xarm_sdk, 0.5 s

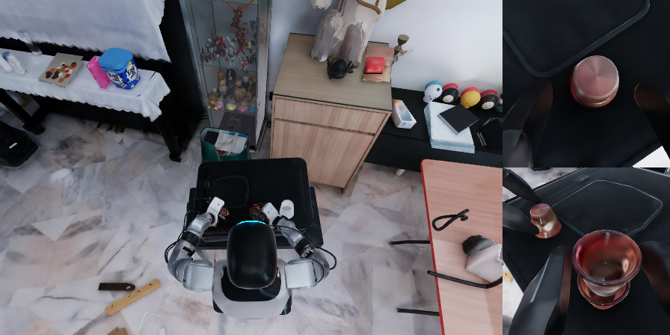R 314 -25 775, 62 70 -36, 75 -66 3, 48. L 324 133 729, 51 -33 -79, -49 -87 5, 59. Camera -134 -16 1846, 53 1 -85, -1 -100 -2
right.set_servo_cartesian([313.9, -25.4, 774.6, 175.4, -68.6, 53.3])
right.set_gripper_position(587)
left.set_servo_cartesian([324.3, 132.9, 728.7, 176.7, -37.3, -27.6])
left.set_gripper_position(728)

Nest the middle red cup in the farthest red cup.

right.set_servo_cartesian([313.7, -24.9, 764.7, 173.1, -68.4, 55.8])
right.set_gripper_position(450)
left.set_servo_cartesian([332.0, 128.0, 720.8, 176.8, -37.6, -28.1])
left.set_gripper_position(741)
